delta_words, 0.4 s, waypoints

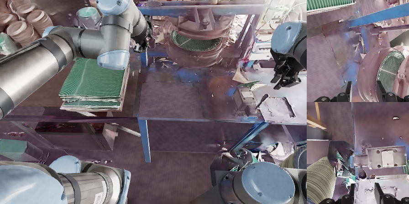R 493 510 458, -1 100 1, 9 -1 100, 33. L -27 401 606, 24 76 60, 29 -65 70, 40. Camera 783, -1 81 59, 100 2 0

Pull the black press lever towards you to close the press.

R right 3 down 23 near 1 tipnear 1 ccw 3 close 1 L left 1 up 1 tipaway 0 close 1
